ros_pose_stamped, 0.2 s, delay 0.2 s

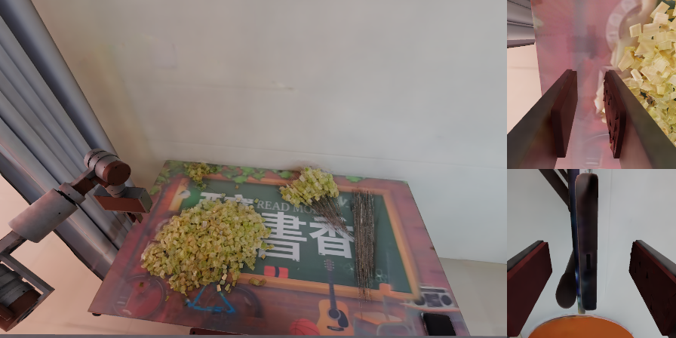R 87 -567 7, 99 -12 0, 0 0 100, 50. L 524 418 125, 0 0 -100, -8 -100 0, 17. Base. Camera 61 0 884, 68 0 -73, 0 -100 0
right_pose: {position: {x: 0.0874, y: -0.5674, z: 0.0065}, orientation: {x: 0.529, y: 0.468, z: 0.471, w: 0.528}}
right_gripper: {position: 0.0499}
left_pose: {position: {x: 0.5239, y: 0.4182, z: 0.1254}, orientation: {x: 0.999, y: -0.039, z: 0.001, w: 0.002}}
left_gripper: {position: 0.0168}
base: {forward: 0.0000, left: 0.0000, turn_left: 0.000}

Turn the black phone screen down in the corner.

right_pose: {position: {x: 0.1069, y: -0.5719, z: 0.0074}, orientation: {x: 0.527, y: 0.471, z: 0.471, w: 0.528}}
right_gripper: {position: 0.0100}
left_pose: {position: {x: 0.5239, y: 0.4185, z: 0.1253}, orientation: {x: 0.999, y: -0.039, z: 0.001, w: 0.002}}
left_gripper: {position: 0.0177}
